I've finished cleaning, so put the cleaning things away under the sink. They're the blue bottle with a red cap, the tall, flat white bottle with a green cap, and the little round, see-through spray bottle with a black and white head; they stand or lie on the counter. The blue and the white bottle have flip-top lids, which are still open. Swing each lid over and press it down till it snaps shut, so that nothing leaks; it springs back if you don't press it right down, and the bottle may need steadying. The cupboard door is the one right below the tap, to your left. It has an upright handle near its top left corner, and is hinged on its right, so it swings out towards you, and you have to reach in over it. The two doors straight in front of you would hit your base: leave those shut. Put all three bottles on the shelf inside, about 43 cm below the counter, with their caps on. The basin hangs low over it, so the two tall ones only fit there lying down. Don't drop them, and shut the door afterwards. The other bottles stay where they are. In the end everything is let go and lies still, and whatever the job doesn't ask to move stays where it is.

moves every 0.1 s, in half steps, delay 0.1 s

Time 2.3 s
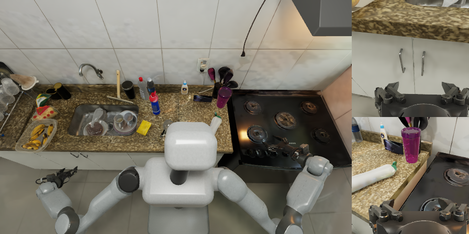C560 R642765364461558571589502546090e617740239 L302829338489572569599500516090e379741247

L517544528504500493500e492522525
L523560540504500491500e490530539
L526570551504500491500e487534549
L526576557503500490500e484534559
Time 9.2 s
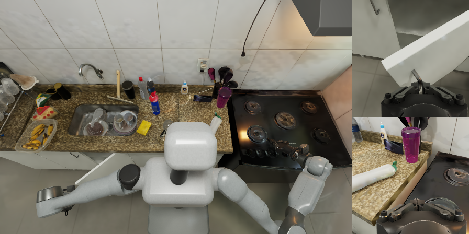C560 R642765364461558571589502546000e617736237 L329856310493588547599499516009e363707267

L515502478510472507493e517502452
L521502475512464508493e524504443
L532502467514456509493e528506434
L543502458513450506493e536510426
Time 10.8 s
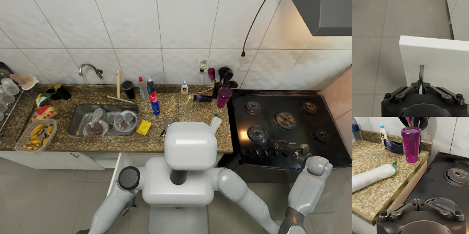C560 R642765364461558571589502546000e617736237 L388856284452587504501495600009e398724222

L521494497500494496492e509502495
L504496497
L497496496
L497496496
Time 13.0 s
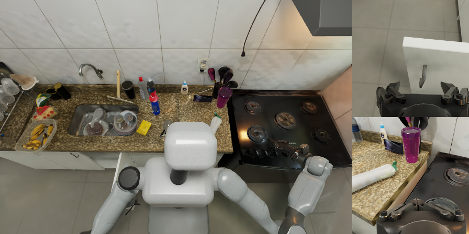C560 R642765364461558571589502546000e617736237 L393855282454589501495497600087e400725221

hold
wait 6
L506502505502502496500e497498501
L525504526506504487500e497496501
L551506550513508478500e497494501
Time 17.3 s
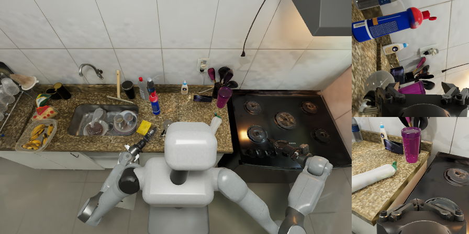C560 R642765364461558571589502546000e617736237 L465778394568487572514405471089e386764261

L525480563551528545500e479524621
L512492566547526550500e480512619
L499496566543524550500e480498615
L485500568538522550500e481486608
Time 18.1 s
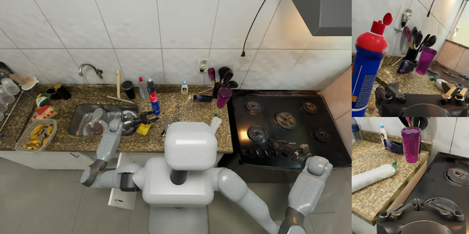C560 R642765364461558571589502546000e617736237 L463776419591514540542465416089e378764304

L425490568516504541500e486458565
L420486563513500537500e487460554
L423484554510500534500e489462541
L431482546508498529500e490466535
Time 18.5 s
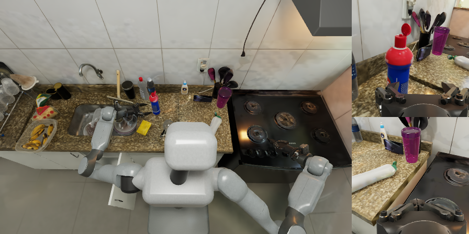C560 R642765364461558571589502546000e617736237 L448774432585535540546489412089e375756316

L440484535505496522500e492472525
L456490523502498514500e495480515
L472494515501498507500e497488510
L488500507e498496504
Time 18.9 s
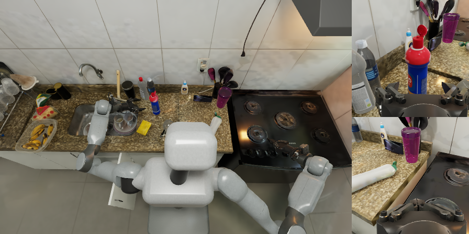C560 R642765364461558571589502546000e617736237 L438771438578545542548499412089e374751321

L496502500
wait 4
L510506507e502500505
L538522523e509500522
L570540539e518500540
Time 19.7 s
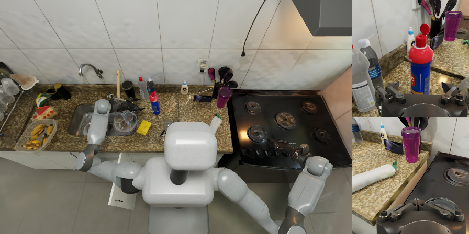C560 R642765364461558571589502546000e617736237 L438772440577546543549499413089e374750323

L594554544e524498552
L595554542e525494554
L579546534e521490548
L549530524e516492532
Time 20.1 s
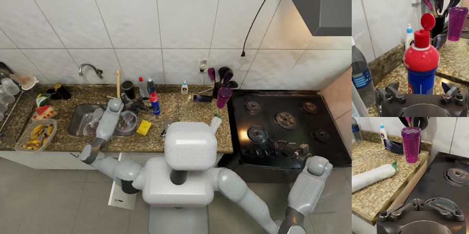C560 R642765364461558571589502546000e617736237 L456782448578546543549499413089e378750331

L517512511e506496514
L503500504
hold
hold
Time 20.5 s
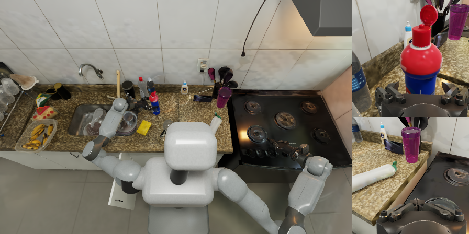C560 R642765364461558571589502546000e617736237 L460785450578546543549499413089e380749335

hold
L499498502500500500460
L500498500502500501460
L500500500502500501460
L500500500500500500460
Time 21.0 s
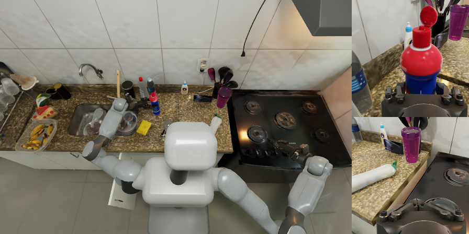C560 R642765364461558571589502546000e617736237 L460785451578546543549499413058e380749335

L500500500500500500460
L500502500500500500460
L500502500500500500460
hold
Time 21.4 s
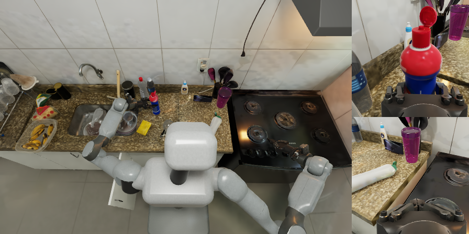C560 R642765364461558571589502546000e618735238 L460785451578546543549499413057e380749335

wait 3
R486492520503496499500e509494509
R444478569505486498500e532482531
R380464624508474497500e556464563
R313460651507462499500e573450591
R261470644505456503500e575444615
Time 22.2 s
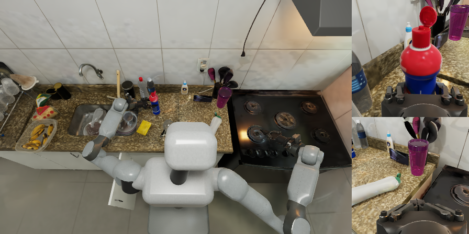C560 R627759381455554571584499555000e624731245 L460785451578546543549499413057e380749335

R238486613500456504500e568444625
R246504570495458506500e554448622
R288514533492466507500e538458605
R364516509492478503500e519474570
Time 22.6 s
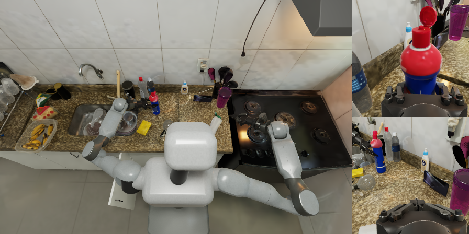C560 R579755402435551556566501575000e636721266 L460785451578546543549499413057e380749335

R443512499496490500500e507490530
R486506497
hold
hold
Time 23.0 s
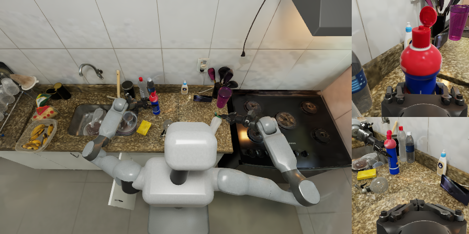C560 R567756403431552550561504579000e638719274 L460785451578546543549499413057e380749335

hold
R495498506e501498507
R479492525502498501500e506490529
R455486547504494500500e510480561
R427480567506492501500e511472592
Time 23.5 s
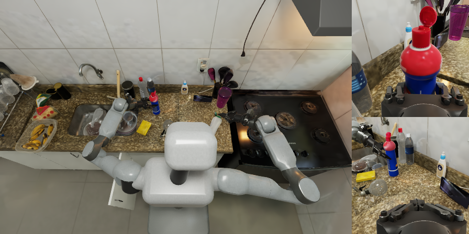C560 R565755406430551551561503579000e639717279 L460785451578546543549499413057e380749335

R402480579506490501500e507464617
R377478584504490500500e497458639
R353480586504488502500e483454654
R335480582504488500500e467450664
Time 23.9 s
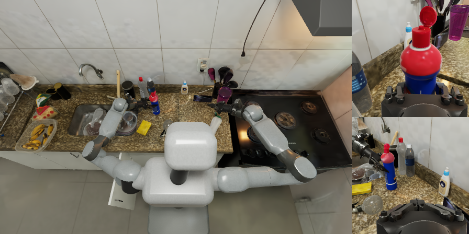C560 R545750423428547550558501582000e639710301 L460785451578546543549499413057e380749335

R325486572503488499500e450450662
R315494556503488499500e433454656
R318502545501490498500e421458644
R327510527499492497500e415464628
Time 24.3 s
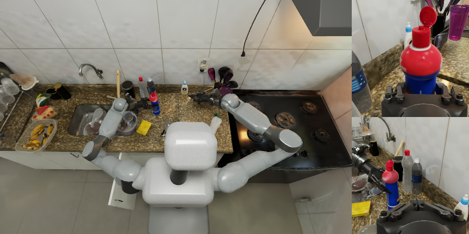C560 R512747439425545548554500584000e629701331 L460785451578546543549499413057e380749335

R344516513499494497500e414470607
R368520502499494497500e422476587
R399518497497496496500e436484562
R437514496e459492538
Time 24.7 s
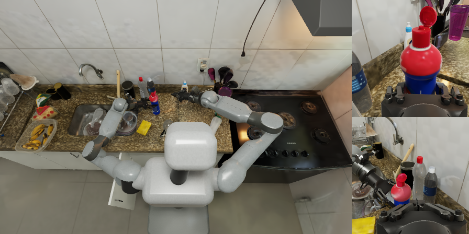C560 R485749442424546546552500586000e615696350 L460785451578546543549499413057e380749335

R473508496e483496516
R494502499
hold
hold
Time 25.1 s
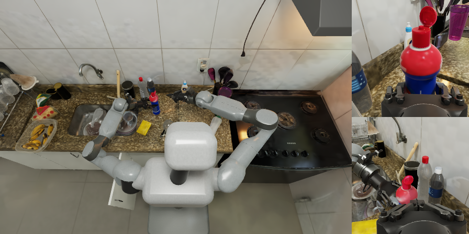C560 R479750442424547545551500586000e610695355 L460785451578546543549499413057e380749335

hold
R475502510500498500500
R448502519
R430502519
R427500518500496500500
R431498518
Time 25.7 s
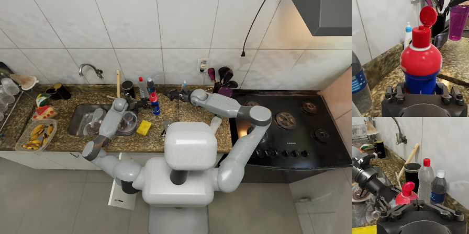C560 R470750446424547545551500586000e603694360 L460785451578546543549499413057e380749335

R439500515499496502500
R456500508
R464502505
R467500504
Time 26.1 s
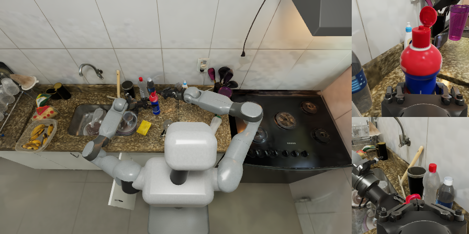C560 R461750449423547543549500587000e595695366 L460785451578546543549499413057e380749335

R472500502
R478504500
R484506501
R485506499
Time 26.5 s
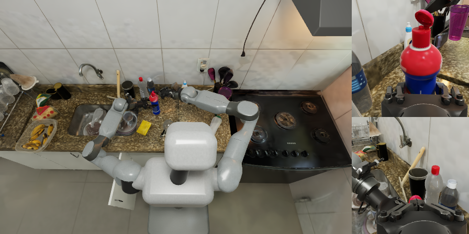C560 R456751449423547543549500587000e591695368 L460785451578546543549499413057e380749335

R486506502
R489504499
R491510496
R494516495
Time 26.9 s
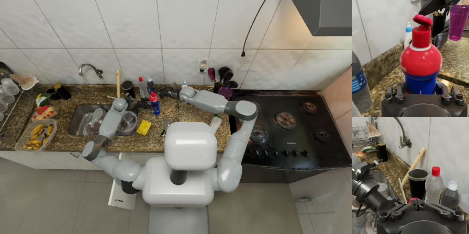C560 R454751450423546544549500587000e590696369 L460785451578546543549499413057e380749335

R494518495
R496516494
R498514495
R498514495
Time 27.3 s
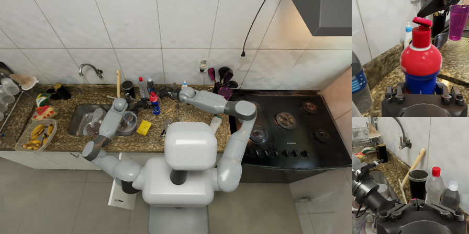C560 R454752451423546544549500587000e589696369 L460785451578546543549499413057e380749335

R498514495
R499514493
R501512494
R500510496
R500508496
hold
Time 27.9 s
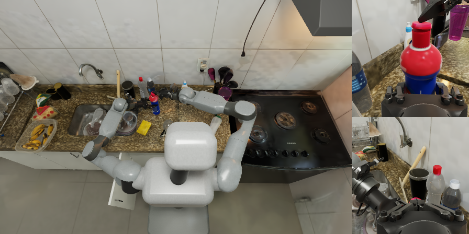C560 R454753450423546543549501587000e589697369 L460785451578546543549499413057e380749335

hold
hold
R507496504e505502498
R526490510500500504500e522508491
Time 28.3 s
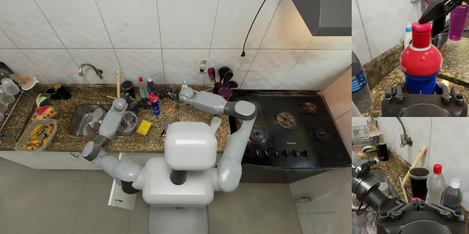C560 R454753450423546543549501587000e590697369 L460785451578546543549499413057e380749335

R556480518497504510500e545518480
R592470534497508514500e570526465
R625458541498510517500e586534451
R655450547500512518500e601538434
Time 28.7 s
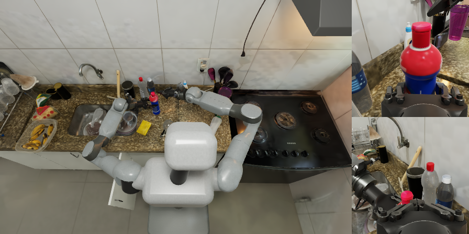C560 R465752452420543542549506587000e599701364 L460785451578546543549499413057e380749335

R685450541501514521500e608542415
R713452533502516519500e611542396
R739456521504518515500e610540375
R758458505505522513500e602536359
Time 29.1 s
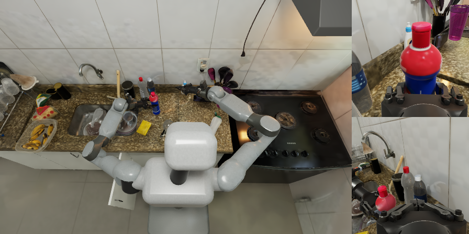C560 R500745456419534547553512584000e619709347 L460785451578546543549499413057e380749335

R769464482506522510500e592528343
R772468457507522504500e576518330
R769470436507524499500e559508324
R755470415506524496500e541498324
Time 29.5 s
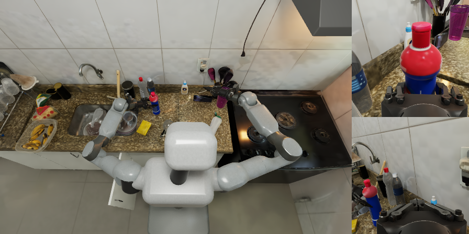C560 R550740449423529557562512578000e635714317 L460785451578546543549499413057e380749335

R735474397504522491500e523488329
R712472385502520487500e506480338
R686464384503520486500e493474350
R658468386501518485500e484470368
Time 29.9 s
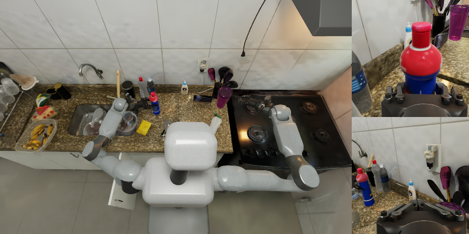C560 R592737427432534565571507570000e640712286 L460785451578546543549499413057e380749335

R628474393498514486500e478470389
R601472411500512487500e477472411
R572476435501510489500e479478434
R543480461501506494500e486486460
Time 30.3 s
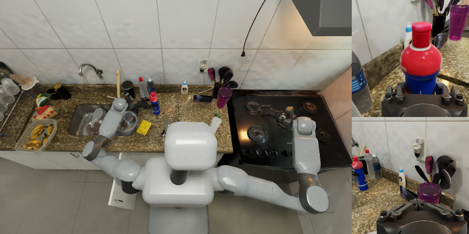C560 R614734407441541569577502564000e636707266 L460785451578546543549499413057e380749335

R520484485e493496483
R510488498
R506488501
R505488503
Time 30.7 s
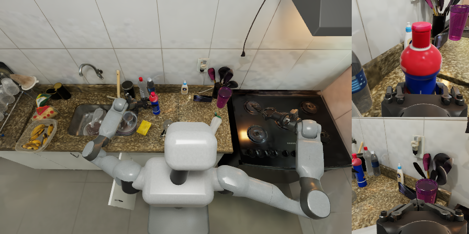C560 R617733404443543570578501563000e635705262 L460785451578546543549499413057e380749335

R505488503
R505488503
R504490502
R504492502
R502494501
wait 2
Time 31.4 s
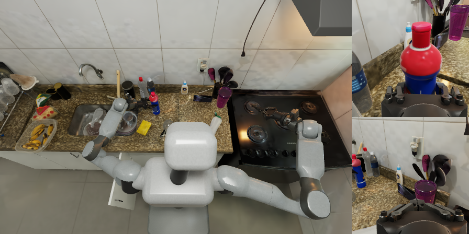C560 R618732404443542570578501563000e635705262 L460785451578546543549499413057e379749335

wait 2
L495494493501502503490e495496496
L478476476504504506490e480482481
L455452451507508512490e459464460
L437426429515514520490e445446440
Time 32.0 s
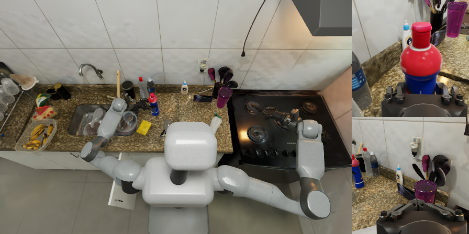C560 R618732404443542570578500563000e635705262 L456784447576549542547502412057e376746331

L433404405518518527490e437430423
L434402379516522535490e436414407
L438412354515524543490e443400394
L446424338512526548490e454390384
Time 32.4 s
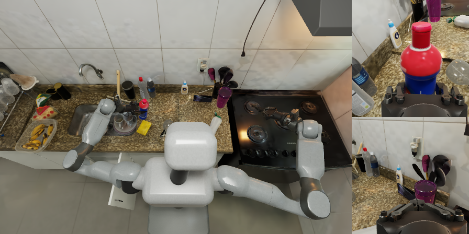C560 R618732404443542570578500563000e635705262 L440770425568563537533519407057e365731315

L452442325505526554490e471384381
L456462321501526558490e488384383
L458478322496524558490e503390384
L462492332493522556490e516394394
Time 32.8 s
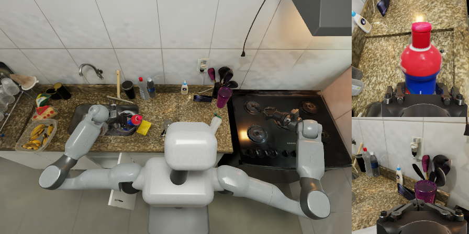C560 R618732404443542570578500563000e635705262 L427761389544586527507527404057e359708291

L464500349491518551490e525406408
L468504373491514542490e528424425
L475504405493510532490e524446445
L486500446497506521490e518468469
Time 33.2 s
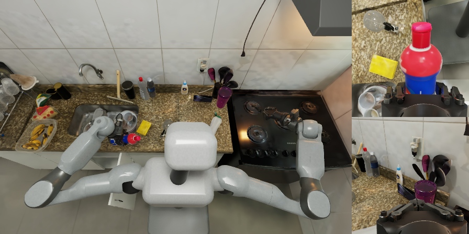C560 R618732404443542570578500563000e635705262 L419761360515597517489519402057e364691274

L496496480500504509490e507486490
L501496498
L501496503
L501494503
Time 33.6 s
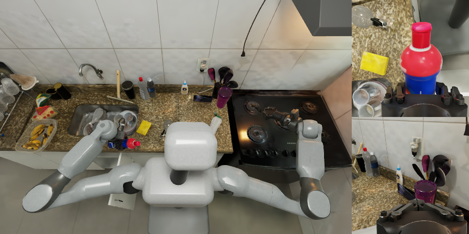C560 R618732404443542570578500563000e635705262 L418762355509598515485517402057e365687270

L501494503
L501496503
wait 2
L490508502499500502490e501496503
L465536503495502506490e502486510
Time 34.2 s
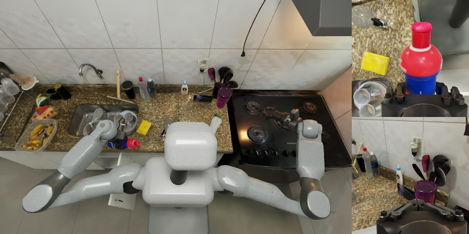C560 R618732404443542570578500563000e635705262 L418761356509598516485517403057e365687271

L428578496487502514490e504474520
L397614479477504520490e504464533
L372640447468510524490e505456545
L358652408460518527490e506454552
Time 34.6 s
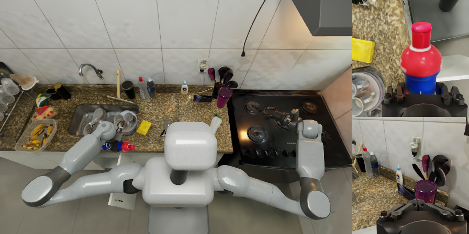C560 R618732404443542570578500563000e635705262 L402778354497600506479506402057e366682275

L351648367454522526490e507458559
L356630334449524522490e508462562
L367600317449526518490e509470560
L386566322452524512490e507478554
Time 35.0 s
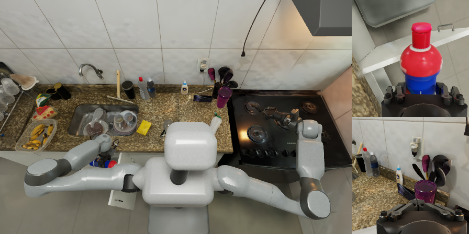C560 R618732404443542570578500563000e635705262 L373806329479595479462472412057e367674286

L413536349460518509490e506484543
L445516402475512506490e504492529
L477504456488504501490e502496510
L491498487
